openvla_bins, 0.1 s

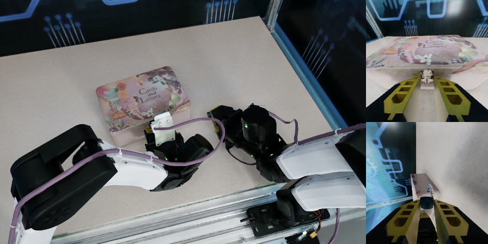R 88 -16 752, -52 -45 73, 24 75 62, 23. L -79 15 756, -40 -60 69, 91 -33 24, 23. Camera 702, 0 -54 -84

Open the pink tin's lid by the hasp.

128 128 128 128 128 128 0 128 129 128 115 132 125 57
